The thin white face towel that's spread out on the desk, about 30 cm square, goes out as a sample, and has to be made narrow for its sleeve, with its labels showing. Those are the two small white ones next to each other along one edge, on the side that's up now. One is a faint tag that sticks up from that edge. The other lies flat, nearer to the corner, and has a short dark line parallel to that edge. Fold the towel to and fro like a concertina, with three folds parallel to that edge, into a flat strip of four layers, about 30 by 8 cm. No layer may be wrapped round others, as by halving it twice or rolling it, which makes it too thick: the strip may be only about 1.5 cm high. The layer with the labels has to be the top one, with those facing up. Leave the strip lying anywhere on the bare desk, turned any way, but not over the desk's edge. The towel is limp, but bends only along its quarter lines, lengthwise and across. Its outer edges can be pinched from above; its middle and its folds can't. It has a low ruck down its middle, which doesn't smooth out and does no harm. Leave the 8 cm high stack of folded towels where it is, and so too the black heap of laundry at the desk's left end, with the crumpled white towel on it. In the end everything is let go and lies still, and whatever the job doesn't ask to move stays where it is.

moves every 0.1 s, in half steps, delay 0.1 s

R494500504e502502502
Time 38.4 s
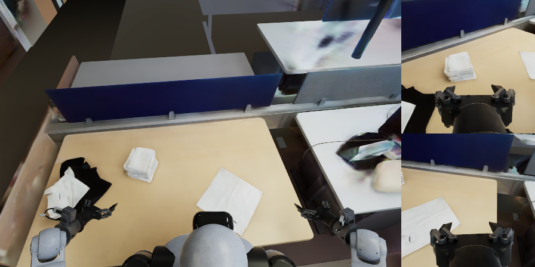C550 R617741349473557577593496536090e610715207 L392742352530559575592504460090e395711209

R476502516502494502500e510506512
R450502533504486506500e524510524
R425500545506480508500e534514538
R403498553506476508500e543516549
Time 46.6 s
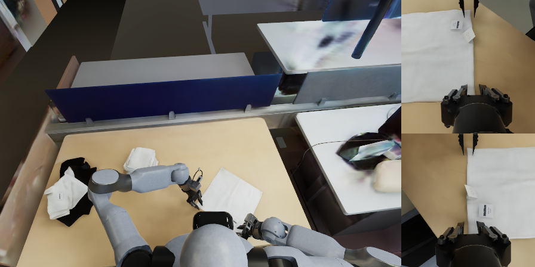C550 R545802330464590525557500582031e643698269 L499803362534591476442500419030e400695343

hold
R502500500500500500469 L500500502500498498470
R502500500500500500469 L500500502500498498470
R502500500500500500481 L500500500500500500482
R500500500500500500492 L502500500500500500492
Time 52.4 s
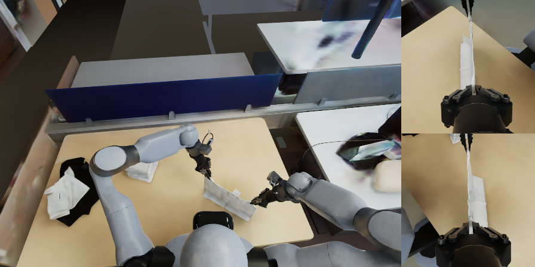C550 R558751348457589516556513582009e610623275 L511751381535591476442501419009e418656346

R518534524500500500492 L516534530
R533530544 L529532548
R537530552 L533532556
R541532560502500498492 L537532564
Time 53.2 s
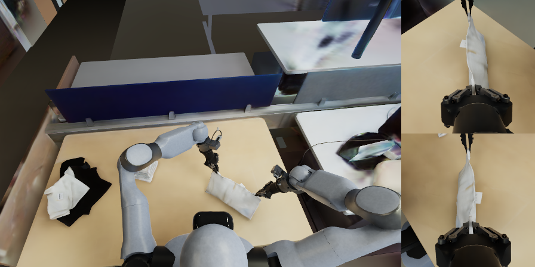C550 R570765366457589516556512582009e617633294 L524765398534591475441500419009e436668356

R535548550 L529548554
R528548538 L523548544e546562515
R524546532502500500492 L518548538e538562512
R516536522 L514536528
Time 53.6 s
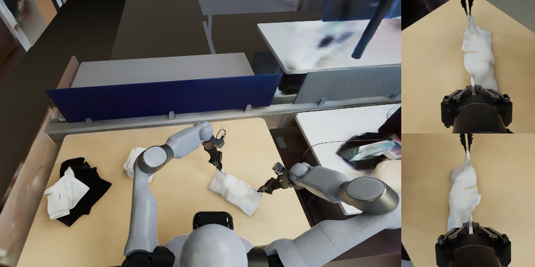C550 R576774375458589517556511582009e619639303 L530775407534591476441500419009e447678359

R512528514502500498492 L508526520
R506514508 L502512512
R502506502 L498504506
L496500504
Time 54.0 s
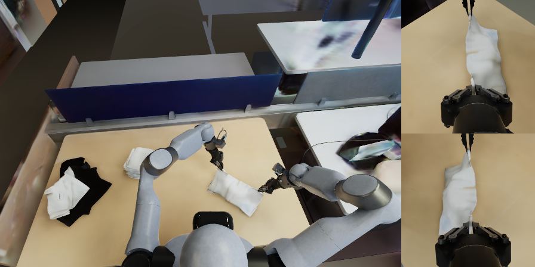C550 R578778377459589518556509582009e620643307 L532779410535591476442500419009e451684360

L498500502
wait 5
R506506506 L504506510504500498492
R512512514502500498492 L508512516506500496492
R520522526504500496492 L516522526510500492492
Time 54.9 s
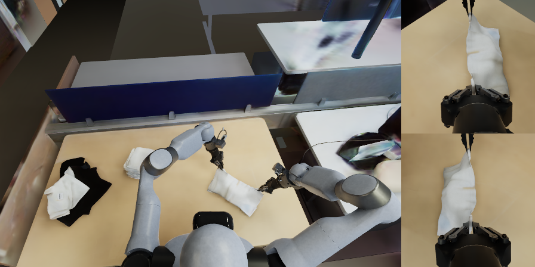C550 R579779378459589519556509582009e620644308 L532780411536591477442503419009e451684360

R524528534506500496492 L524528536514500490492
R528534538508502494492 L526536538516500490492
R530538540508502494492 L526538540516500490492
R524540530 L520542530512500492492e504546500
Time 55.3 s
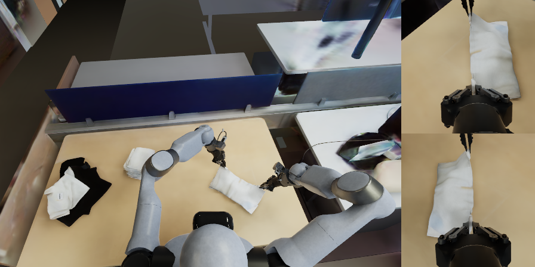C550 R584786386462589524557502582009e620648313 L538786420543589488443517420009e452690360

R520542524504500496492 L514544524510498494492e504548498
R514536514 L512534516504498494492
R506526506 L504526510
R504512504 L500514508
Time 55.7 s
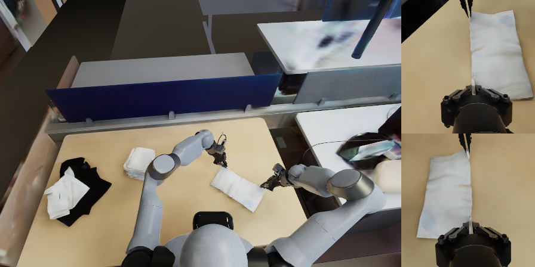C550 R587793390464589526557499582009e620653317 L541794423546588492443523421009e454696360

R502504502 L498504504
hold
hold
hold
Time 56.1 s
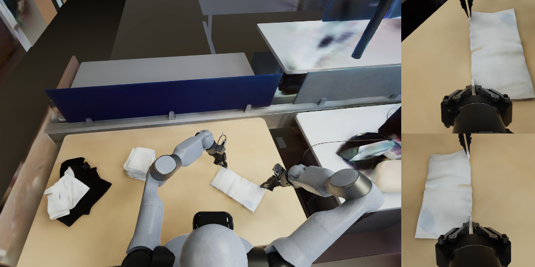C550 R587793390464590526557499582009e620653318 L541794423546588492443522421009e454697360

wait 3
R498488494 L496486496
R496474490 L494472492
R486456480 L488456482498500502492
R482448468 L482448472494500504492
R467450450 L469448454492500506492
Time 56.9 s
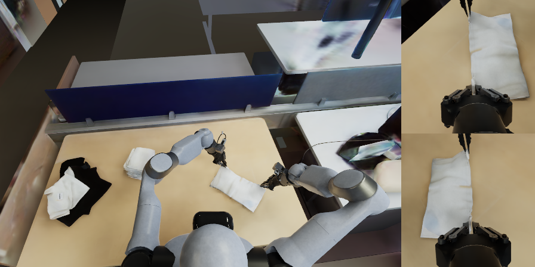C550 R586787388464590526557499582009e620649314 L538788420545589491443520420009e450692360

R459456436 L461454440490500506492
R449480423 L453476427488502508492e430480491
R445498419 L449496421488502508492e432492489
R447526419 L455522423486502506492
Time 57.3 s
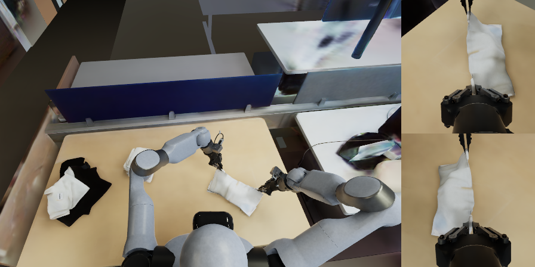C550 R577780376464590527557498582009e620642305 L530781409540590485443512419009e439686359

R451542427 L457542431488502508492
R463556442 L469558446490500506492
R471562454 L475564458492500504492
R482556474 L484560474494500504492
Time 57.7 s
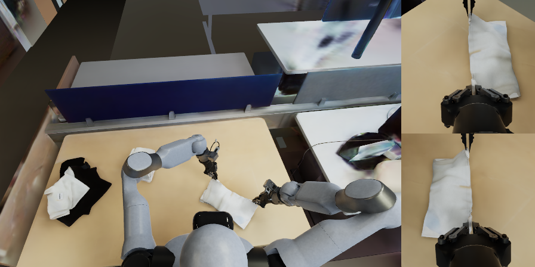C550 R570789365465590526557498582009e622645305 L522789397536591478442503419009e432687358

R486550484 L492554484
R494536494 L498540494
R498526498 L500528496
R500512502 L500514500
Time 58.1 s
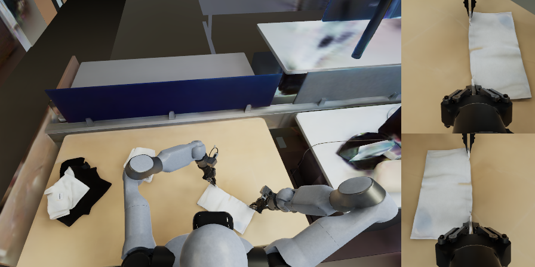C550 R567798362464590526557499582009e624651310 L521799394535591476442501419009e432692358

L500506498
hold
hold
hold
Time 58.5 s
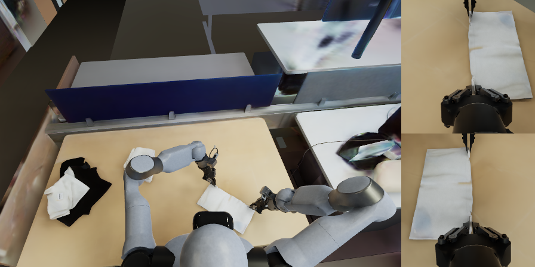C550 R568799362464590526557499582009e624652311 L521799395535591476442501419009e433693358

hold
R508498510 L506500510
R516496518 L510498520
R528494532 L518494536
R534492540 L525492548
R539490544 L525490552
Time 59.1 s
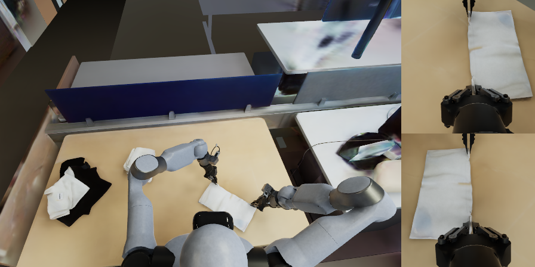C550 R571798366463590525557500582009e624652311 L524799399534591475441500419009e438694359

R534492540 L521492548
R524492528 L512490536
R518492516 L508488526
R508484502 L500482512
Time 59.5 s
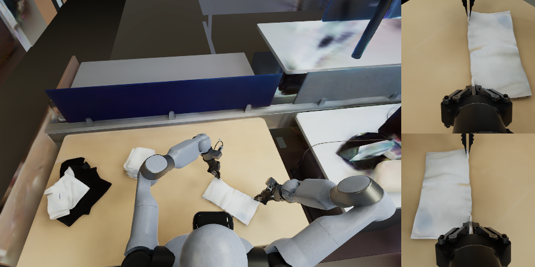C550 R576796373463589526557500582009e623651311 L528797406535591476441501419009e446695360

R504478498 L494476504
R500474488 L490470498
R498474484 L490468494
R496476484 L490470492
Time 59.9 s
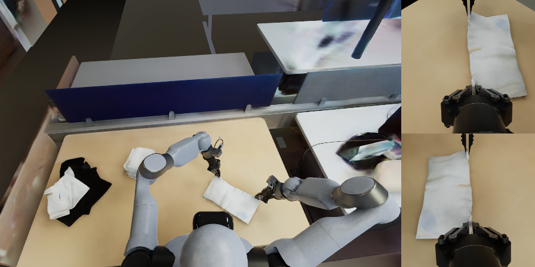C550 R576791373463589527557499582009e623649308 L528793405535591476442501419009e445693360

R496480482 L490472492
R498488486 L492484496
R502498490 L496494500
R504502494
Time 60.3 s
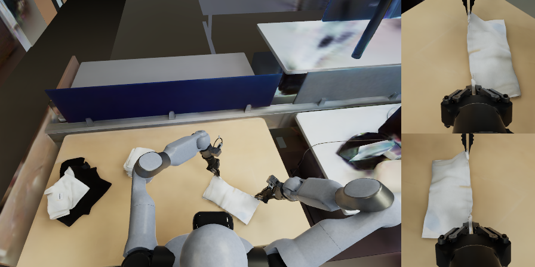C550 R574787371463589527557499582009e623646306 L527789404535591476442501419009e441690360

R504502494 L496498504
R504502494 L498498504
R504502494
R504502496
R502502498
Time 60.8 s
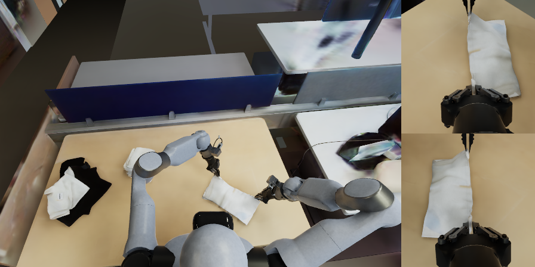C550 R574788371464589526557499582009e623646306 L527789404535591476442501419009e441690360

hold
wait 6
R504510504 L504508504
R504520510 L508518508
R506530518 L514530510
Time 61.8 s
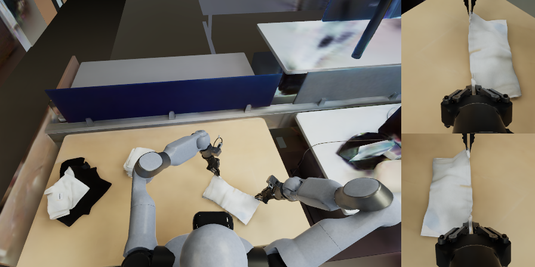C550 R575789371464590526557499582009e623646307 L527789405535591476442501419009e442691360

R506534522 L516538510
R504532520 L514538506
R502530518 L510536504
R498518514 L508524502
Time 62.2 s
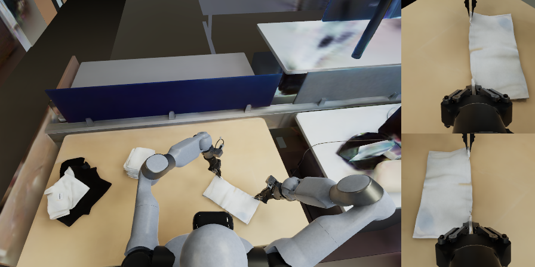C550 R576796374464590525557500582009e623651312 L529796407535591477442501418009e447695360

R498508510 L506516498
R498498508 L506504496
R498492506 L506496494
R496484506 L506488494
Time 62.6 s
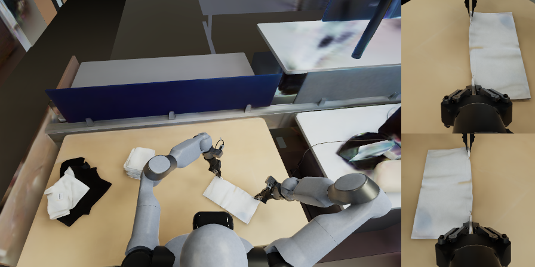C550 R577797375464590525557500582009e623652313 L530798408535591477443501418009e448696360

R494478504 L504482492
R492474500 L502480490
R492474496 L502478488
R492478496 L504480488
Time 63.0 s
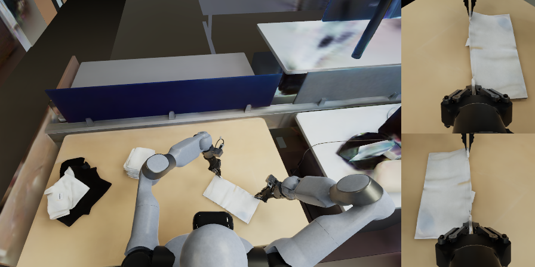C550 R576794374465590525557499582009e622650311 L529795407534591477442501418009e447695360

R492480496 L504482488
R492488498 L504490490
R494494502 L506496492
R496496502 L506498492
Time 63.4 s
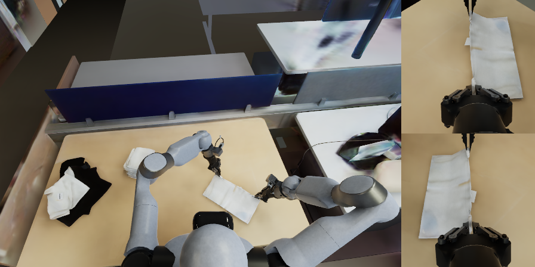C550 R576791373464590525557499582009e622648309 L528792407534591477442501418009e445693360

R496496502 L506498492
R496496504 L506500494
R494496504 L504500496
R494496504 L504500498
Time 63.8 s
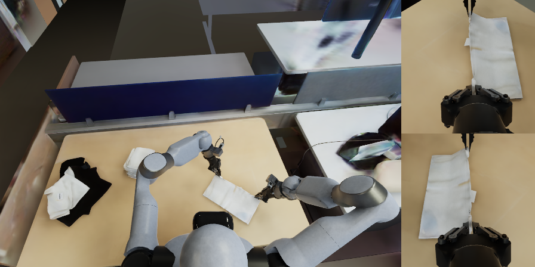C550 R576791373465590525557499582009e622648309 L529792406534591476442501418009e445693360

R494496504 L504500498
R496496504
R498498502
hold
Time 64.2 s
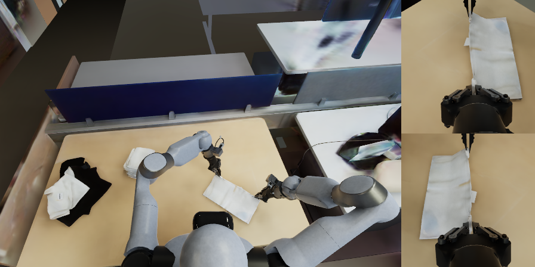C550 R576791373464590526557499582009e622648309 L529792406535591477442501418009e445693360

hold
hold
hold
hold
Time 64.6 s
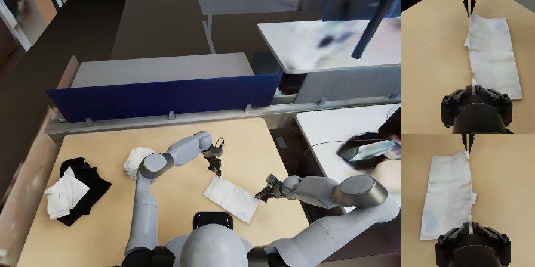C550 R575791373464590526557499582009e622648309 L529792406535591476442501418009e445693360

hold
hold
hold
R496488496 L496488494
R492474490 L492474490
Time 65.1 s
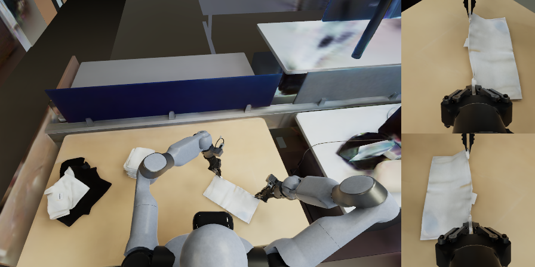C550 R575790373464590526557499582009e622647309 L529792405535591476442501419009e445692360

R486464476 L482458480
R480458464 L476452470
R467460448 L465456450
R459466438 L459462436
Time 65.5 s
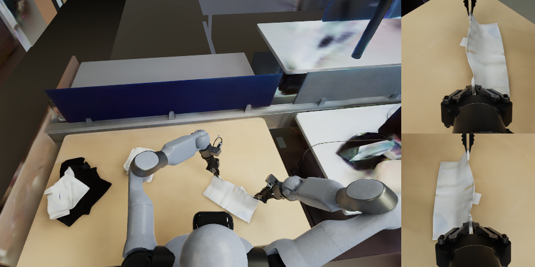C550 R571782367464590526557499582009e622642302 L524783400535591477443501418009e434686358

R453488427 L453484425
R451506423 L451504421
R453530425 L451532425
R457546433 L455546435
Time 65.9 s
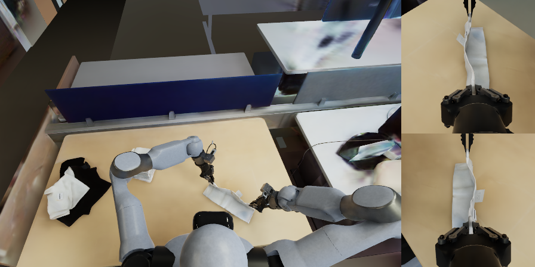C550 R562782354465590527557498582009e622640298 L515783386535591477443502418009e421682354

R467558446 L467558450e464530486
R476560460 L476562462e478536492
R486558476 L488556476
R492552486 L490550488
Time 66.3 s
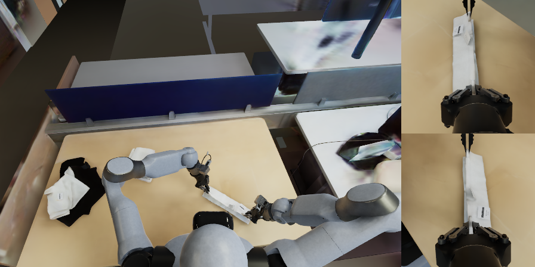C550 R556793346464590526557499582009e625648304 L510794378535591477442501418009e415687352

R500536496 L494538496
R504526500 L496526500
R502514502 L498512502
R502506500 L496506500
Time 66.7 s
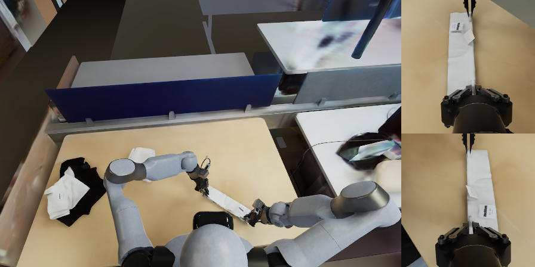C550 R556799346464590526557499582009e626653308 L510799378535591476442501418009e415690352

L496502500
L496502500
L496502500
L498502500
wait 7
R500500500500500500522 L500500500500500500522
R500500500500500500522 L500500500500500500522
R500500500500500500518 L500500500500500500517
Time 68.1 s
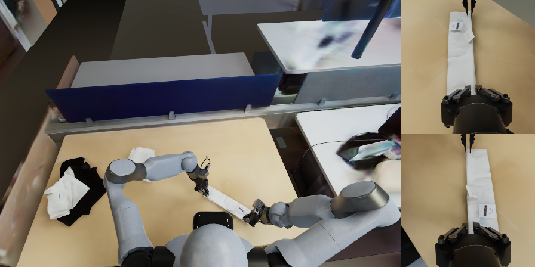C550 R556799346464590526557499582025e626654308 L510800378535591476442501418026e415690352

R500500500500500500505
hold
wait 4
R504484498 L496484502
R508468496 L492468506
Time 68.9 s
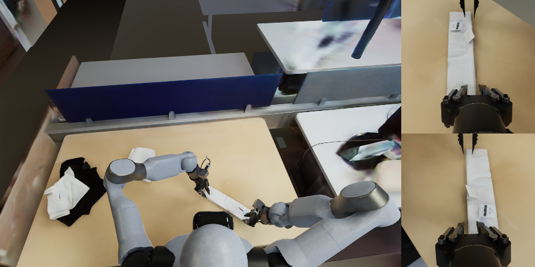C550 R557798346464590526557499582030e626651305 L509799378534591476442501419029e414688352

R522440486 L476440518
R536420474 L464420528
R546424469 L454422539
R552436465 L452434541
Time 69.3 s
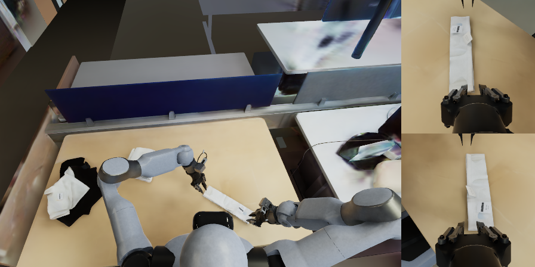C550 R563785341464590525557500582030e622639294 L502786382534591476441500419029e410683350

R548454469 L456454537
R540466476 L464464532
R522482486 L480480518
R506494496 L494492508
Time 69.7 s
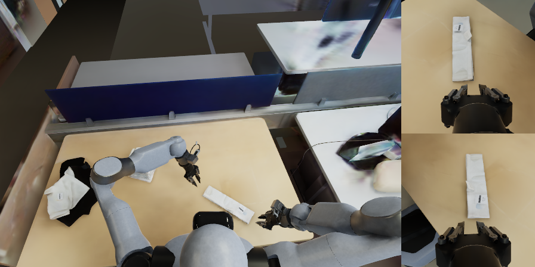C550 R570778336464590526557499582030e616629285 L495779387534591476442501419029e407680347

hold
hold
hold
hold
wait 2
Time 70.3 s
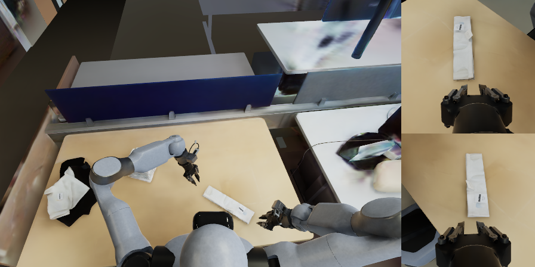C550 R571778336464590526557499582030e615628284 L495779388535591476442501418029e407679347

hold
hold
hold
hold
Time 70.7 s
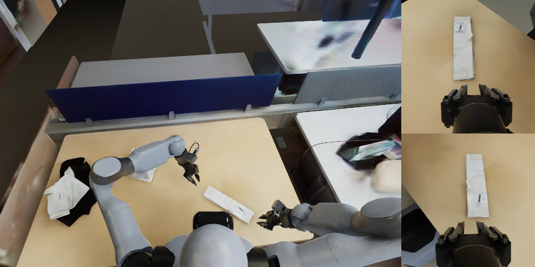C550 R571778336464590526557499582030e615628284 L495778388535591476442501418029e407679347

hold
hold
hold
hold
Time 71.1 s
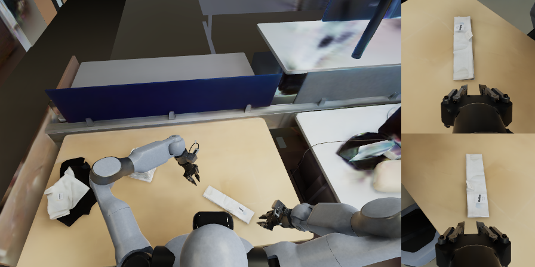C550 R571778336464590526557499582030e615628284 L495778388535591476442501418029e407679347

hold
hold
hold
hold
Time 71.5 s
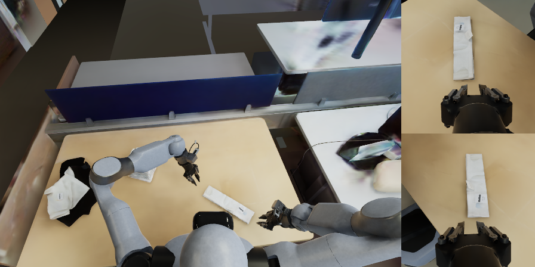C550 R571778336464590526557499582030e615628284 L495778388535591476442501418029e407679347

done
